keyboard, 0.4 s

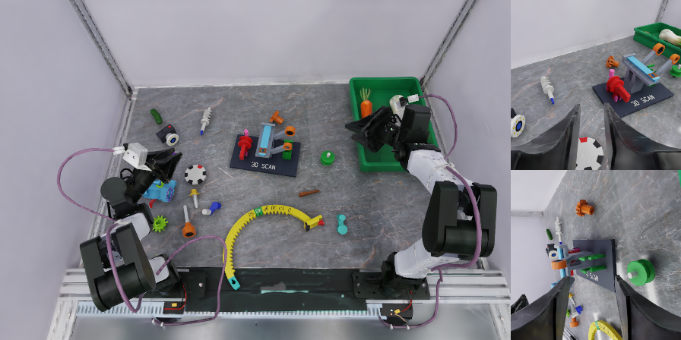R 258 791 562, -48 45 75, 51 84 -17, 45. L -255 746 468, 58 -14 80, 80 -8 -59, 23. Camera 948, -4 88 48, 100 4 0

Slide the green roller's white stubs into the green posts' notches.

R> a7 f13 w7 k14 e5 j3 x1 L> d1 r1 s2 x1
